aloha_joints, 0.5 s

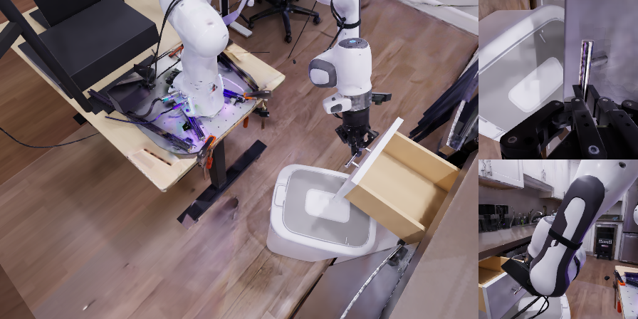R joints 74 37 -39 -139 52 188 85, 535 156 -118, 51 -18 -84, 86 0 52, 12. Camera 516 -398 626, -30 34 -89, 75 66 0
[1.292, 0.650, -0.686, -2.417, 0.912, 3.287, 1.491, 0.14]

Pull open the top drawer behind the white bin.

[1.346, 0.588, -0.694, -2.504, 0.933, 3.303, 1.487, 0.00]
